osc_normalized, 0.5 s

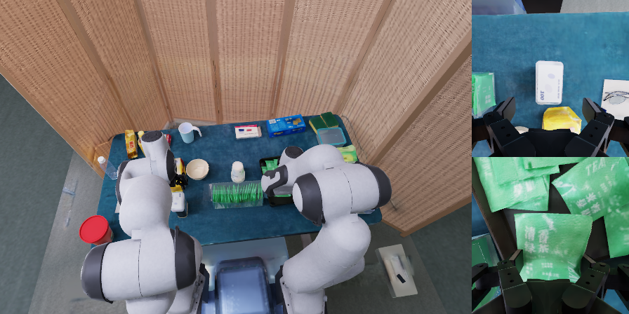R 400 -192 67, 0 1 -100, -14 -99 -1, 64. L 326 301 213, -12 0 -99, -10 100 1, 85. Camera -152 1 1215, 54 3 -84, 2 -100 -2

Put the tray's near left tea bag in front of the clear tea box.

[0.000, 0.002, 0.002, 0.000, 0.000, 0.000, 0.45, 0.000, 0.000, 0.000, 0.000, 0.000, 0.000, -1.00]
